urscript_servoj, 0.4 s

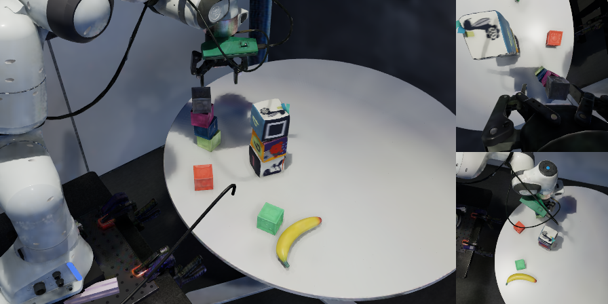R joints -6 11 21 -117 -5 127 -45, 556 142 263, -3 0 -100, -90 44 3, 88. Camera -54 -715 1064, 42 56 -71, 80 -60 0
servoj([-0.1074, 0.1959, 0.3657, -2.0474, -0.0818, 2.2148, -0.7922])
rq_move(0)

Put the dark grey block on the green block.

servoj([-0.0489, 0.1997, 0.3762, -2.0982, -0.1027, 2.2922, -0.6090])
